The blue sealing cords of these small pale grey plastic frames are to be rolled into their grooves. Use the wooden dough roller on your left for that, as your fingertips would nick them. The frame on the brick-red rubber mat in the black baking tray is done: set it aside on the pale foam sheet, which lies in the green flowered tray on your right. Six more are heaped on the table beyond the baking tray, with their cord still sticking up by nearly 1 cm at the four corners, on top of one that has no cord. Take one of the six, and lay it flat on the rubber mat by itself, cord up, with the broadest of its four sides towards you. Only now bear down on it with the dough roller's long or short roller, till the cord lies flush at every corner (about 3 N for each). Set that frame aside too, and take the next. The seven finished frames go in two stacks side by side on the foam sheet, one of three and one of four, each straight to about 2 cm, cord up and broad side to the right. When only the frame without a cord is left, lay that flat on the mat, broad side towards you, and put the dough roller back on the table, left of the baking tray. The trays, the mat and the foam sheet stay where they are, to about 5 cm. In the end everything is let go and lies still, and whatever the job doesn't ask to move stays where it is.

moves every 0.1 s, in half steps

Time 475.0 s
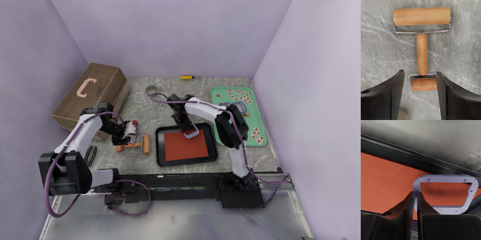C560 R507707349496600507590500543007 L437689332553585501508496400046

R454482424516588504494
R463494449516574504494
R475510483516552504494
R487520502514536503494
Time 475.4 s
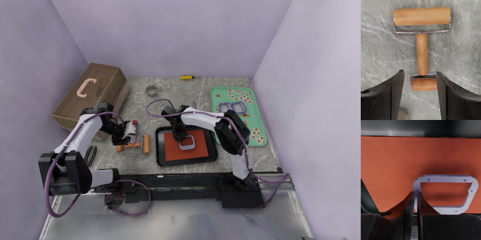C560 R503709338500600509599499516007 L437689332553585501508496400046

R490506515516522504494
R488494519514514503494
R489488517514508503494
R492484516513506500494
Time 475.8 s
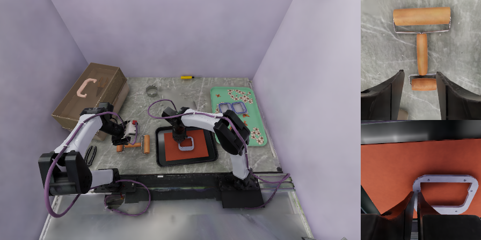C560 R502712338499599511600500507007 L437689332553585501508496400046

R495486513512504499494
R498484512510502498494
R498484512510502498494
R495484509507500499494
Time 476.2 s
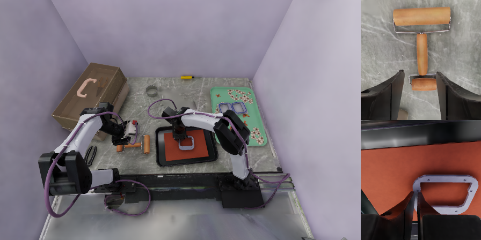C560 R503712339501599514600499506007 L437689332553585501508496400046

R495484506
R492484503
R492486503
R494488503
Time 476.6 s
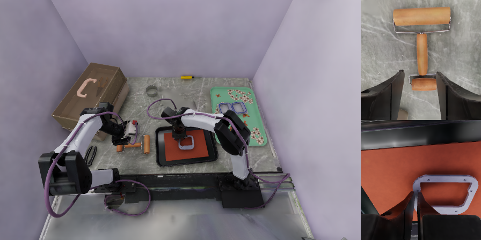C560 R502711340500599516600499506007 L437689332553585501508496400046

R494492503
R497496501
hold
R502502496
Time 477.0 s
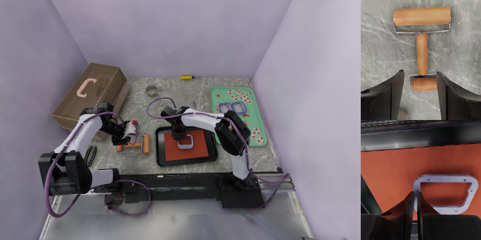C560 R501710341499599517600500506007 L437689332553585501508496400046

R504502497
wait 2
R501510498
R501518498
R501522498
R503526495
R503528495
R505528496
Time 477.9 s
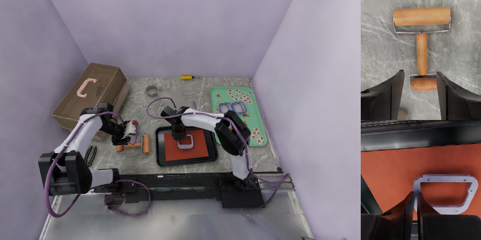C560 R501710341499599517600500506007 L437689332553585501508496400046

R505528494
R506530492
R509530491496500498516
R509530491496500498516
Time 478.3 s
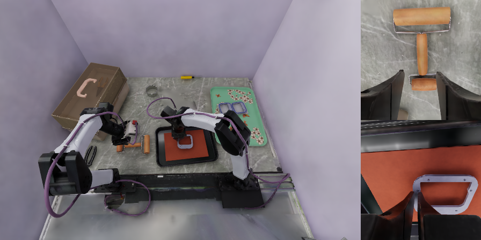C560 R501711341499599517600500506014 L437689332553585501508496400046

R509526491496500498514
R503516495
R498510499
R501508498
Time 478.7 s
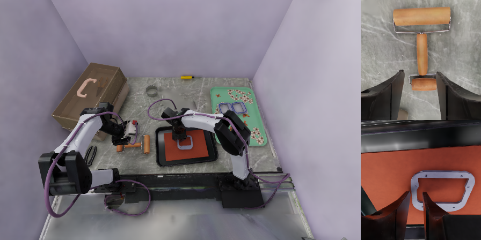C560 R502712340499599517600500506021 L437689332553585501508496400046

R502508496
R502496496
R503482495
R502462496
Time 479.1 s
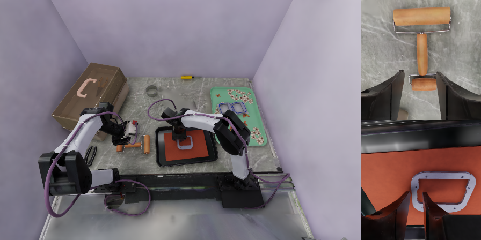C560 R502713340499599517600500506021 L437689332553585501508496400046

R501446498
R508418502
R512394507
R540376505503500504521
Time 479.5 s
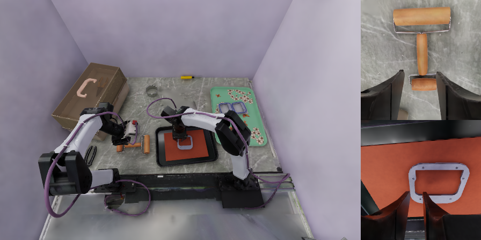C560 R503708339501599514600498506024 L437689332553585501508496400046

R566364508504500505521
R581380509504500505533
R584404508504498502519
R560442498500496500513
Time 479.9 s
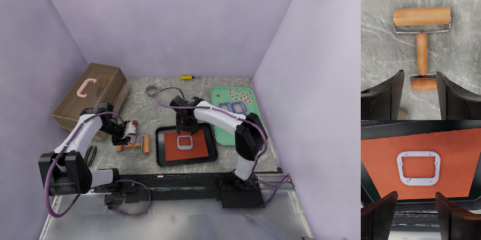C560 R512692342498598518600501503059 L437689332553585501508496400046

R541472487496494495500
R524486485496494495500
R515486488496496498500
R514486491
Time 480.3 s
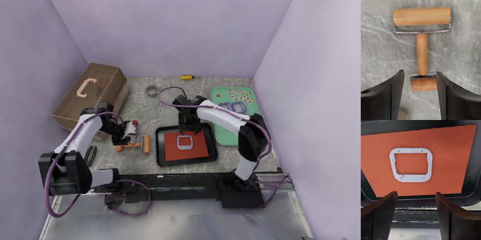C560 R515691342499599517600500505059 L437689332553585501508496400046

R514486491
R510486494
R509486496
R504488500
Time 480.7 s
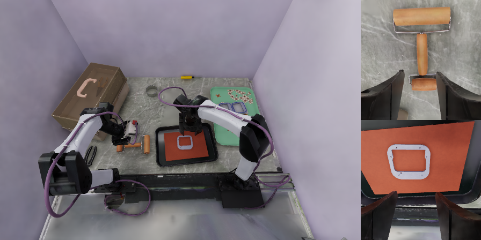C560 R516690341499599516600500506059 L437689332553585501508496400046

R502492501
hold
hold
hold
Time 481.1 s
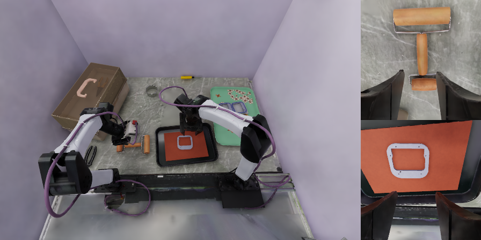C560 R516689340499599516600500506059 L437689332553585501508496400046

hold
hold
hold
hold
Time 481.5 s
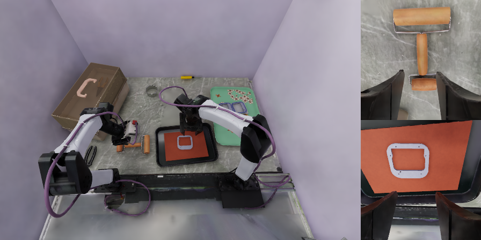C560 R516689340499599516600500506059 L437689332553585501508496400046

hold
hold
hold
hold
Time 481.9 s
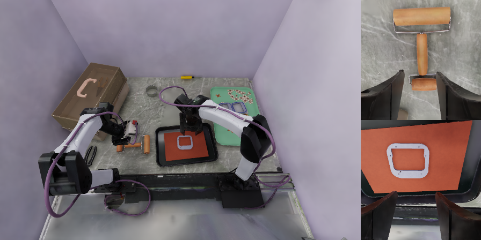C560 R516689340499599516600500506059 L437689332553585501508496400046

hold
hold
hold
hold
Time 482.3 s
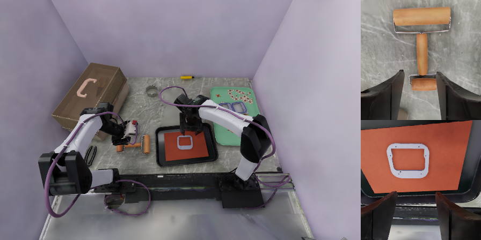C560 R516689340499599516600500506059 L437689332553585501508496400046

done
